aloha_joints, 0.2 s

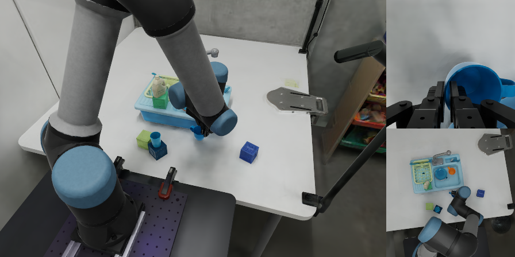R joints -219 -62 129 -155 -84 164, 445 -157 86, 4 10 -99, 39 92 11, 6. Camera -228 -294 792, 68 19 -71, 26 -96 0
[-3.824, -1.085, 2.254, -2.706, -1.470, 2.858, 0.07]

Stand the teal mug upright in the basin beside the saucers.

[-3.826, -1.207, 2.243, -2.571, -1.470, 2.858, 0.00]
